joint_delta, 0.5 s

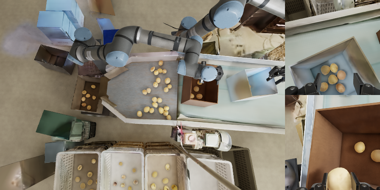R joints -24 -146 -28 -89 114 -11, 373 404 713, -33 26 -91, 92 -15 -37, 41. L joints -28 -109 -77 -89 66 88, 503 809 778, 33 -26 -91, -44 -89 10, 58. Camera 687 -26 1725, -19 2 -98, 11 99 -1

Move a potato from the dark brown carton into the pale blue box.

R495387530515494482465 L500500500500500500499
